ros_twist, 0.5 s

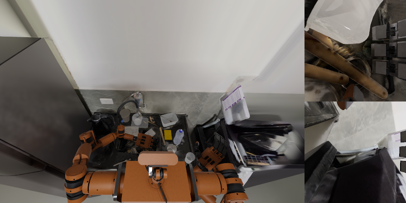R 325 -433 265, 79 -2 -61, -1 100 -3, 114, tips -129 -30 147, -227 -162 111, -204 -195 108, -175 -220 96. L 360 62 23, 9 15 -98, 56 -82 -8, 50, tips -133 59 129, -146 117 128, -120 143 126, -94 166 116. Camera -120 35 1258, 68 -2 -74, 0 -100 3

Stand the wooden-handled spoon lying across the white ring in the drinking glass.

right_twist: {linear: {x: 0.000, y: 0.000, z: 0.000}, angular: {x: 0.00, y: 0.00, z: 0.00}}
right_gripper: {position: 0.114}
right_thumb: {thumb_x: 0.000, thumb_y: 0.000, thumb_z: 0.000}
right_index: {index_x: 0.000, index_y: 0.000, index_z: 0.000}
right_middle: {middle_x: 0.000, middle_y: 0.000, middle_z: 0.000}
right_ring: {ring_x: 0.000, ring_y: 0.000, ring_z: 0.000}
left_twist: {linear: {x: 0.001, y: -0.003, z: -0.014}, angular: {x: -0.01, y: 0.00, z: 0.00}}
left_gripper: {position: 0.023}
left_thumb: {thumb_x: 0.000, thumb_y: 0.010, thumb_z: -0.010}
left_index: {index_x: 0.036, index_y: -0.035, index_z: -0.011}
left_middle: {middle_x: 0.049, middle_y: -0.051, middle_z: -0.013}
left_ring: {ring_x: 0.047, ring_y: -0.052, ring_z: -0.013}
